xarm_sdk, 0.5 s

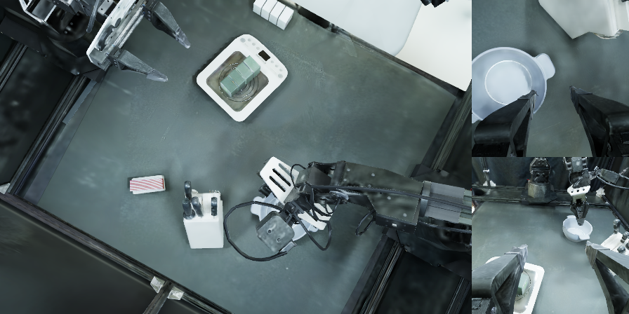R 17 -164 256, 4 98 -17, 99 -3 11, 63. L 140 102 119, 32 -26 -91, -24 -95 19, 35. Camera 152 27 778, -8 -4 -100, -47 88 0
right.set_servo_cartesian([17.0, -163.6, 255.7, 148.5, -78.2, 119.5])
right.set_gripper_position(850)
left.set_servo_cartesian([139.9, 102.2, 118.8, 168.2, -21.4, -9.7])
left.set_gripper_position(474)

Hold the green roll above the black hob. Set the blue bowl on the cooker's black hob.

right.set_servo_cartesian([-8.8, -129.6, 234.7, 149.2, -59.1, 126.5])
left.set_servo_cartesian([128.5, 106.2, 123.3, 174.6, -19.9, -23.6])
